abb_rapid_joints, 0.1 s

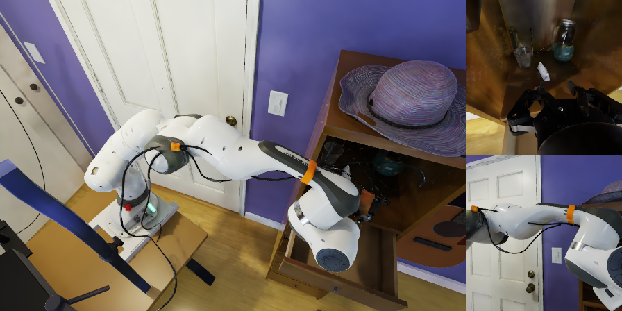R joints -66 44 -20 -70 82 102 68, 729 363 -303, -1 90 -43, 100 4 6, 64. Camera 651 -211 404, -37 53 -76, 82 57 0
MoveAbsJ [-66.2,44.3,-19.9,-70.4,82.0,101.9,67.6], vmax, fine, tool0;
g_MoveTo 63.9;

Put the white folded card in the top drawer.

MoveAbsJ [-68.0,56.0,-17.4,-54.4,81.5,96.6,69.9], vmax, fine, tool0;
